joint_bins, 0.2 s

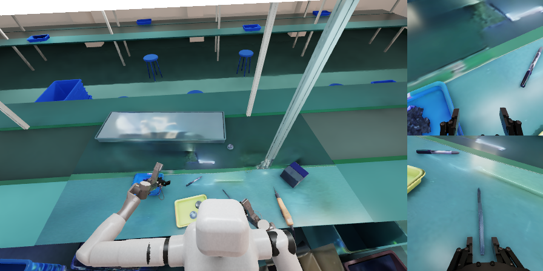R joints -45 21 2 -117 2 5 23, 298 -172 12, 73 48 -49, 55 -84 0, 29. L joints -19 81 35 -112 -75 39 0, 458 319 132, 58 -29 -76, -44 -90 0, 63. Camera -92 43 1219, 66 -2 -75, -6 -100 -3

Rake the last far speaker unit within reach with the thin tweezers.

128 128 128 128 128 128 128 0 128 128 128 128 128 128 128 228
